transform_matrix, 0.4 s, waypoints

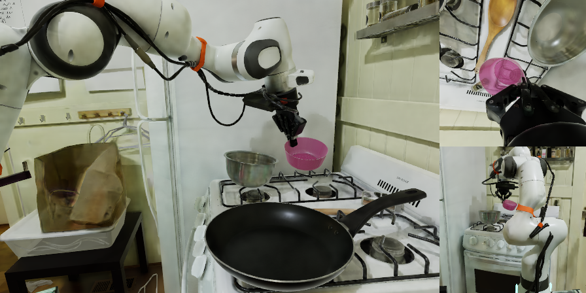R 766 120 172, 30 7 -95, 2 100 8, 4. Camera 245 -503 336, 40 89 -21, 91 -42 -4
matrix: -0.954 0.021 0.299 0.766 0.044 0.996 0.071 0.120 -0.297 0.081 -0.952 0.172; gripper: 0.004

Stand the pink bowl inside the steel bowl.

matrix: -0.970 -0.175 0.169 0.679 -0.170 0.984 0.042 0.255 -0.173 0.012 -0.985 0.206; gripper: 0.000
